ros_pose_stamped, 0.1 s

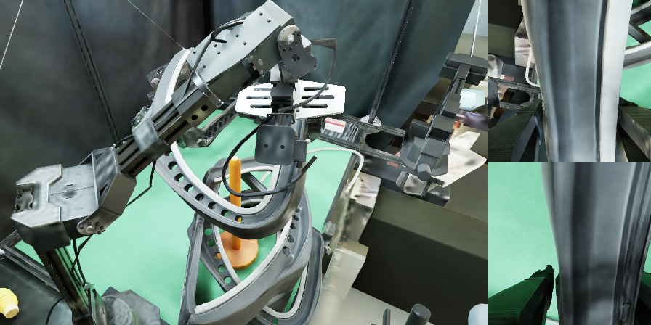R 196 -79 96, -24 -5 -97, 40 -92 -5, 44. L -224 117 404, -7 -37 -93, 96 22 -16, 46. Camera -335 523 723, 34 -65 -68, -89 -47 1
right_pose: {position: {x: 0.1962, y: -0.0790, z: 0.0957}, orientation: {x: 0.972, y: 0.203, z: -0.121, w: 0.001}}
right_gripper: {position: 0.0441}
left_pose: {position: {x: -0.2245, y: 0.1172, z: 0.4039}, orientation: {x: 0.602, y: 0.776, z: -0.169, w: 0.086}}
left_gripper: {position: 0.0460}

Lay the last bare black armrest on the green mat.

right_pose: {position: {x: 0.1948, y: -0.0752, z: 0.1201}, orientation: {x: 0.973, y: 0.201, z: -0.111, w: -0.011}}
right_gripper: {position: 0.0000}
left_pose: {position: {x: -0.2245, y: 0.1173, z: 0.4039}, orientation: {x: 0.602, y: 0.776, z: -0.169, w: 0.086}}
left_gripper: {position: 0.0008}
